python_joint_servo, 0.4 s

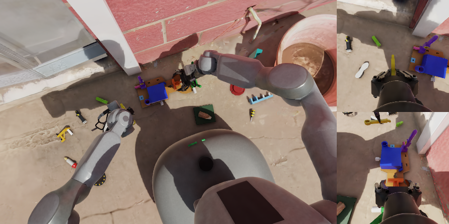R joints 1 78 -90 40 49 0 -35, 505 -2 37, 1 50 -87, 100 -1 1, 74. L joints 19 -39 50 -86 -120 21 -52, 431 291 90, 18 8 -98, 25 -97 -3, 13. Camera 312 99 1142, 5 -2 -100, -32 -95 0
right.servo_j([0.018, 1.354, -1.571, 0.698, 0.862, -0.002, -0.610])
right.gripper.move(0.074)
left.servo_j([0.331, -0.680, 0.880, -1.503, -2.099, 0.372, -0.904])
left.gripper.move(0.013)

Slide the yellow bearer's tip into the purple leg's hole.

right.servo_j([0.000, 1.358, -1.540, 0.678, 0.832, -0.005, -0.620])
left.servo_j([0.283, -0.779, 0.899, -1.465, -2.074, 0.454, -0.917])
left.gripper.move(0.000)
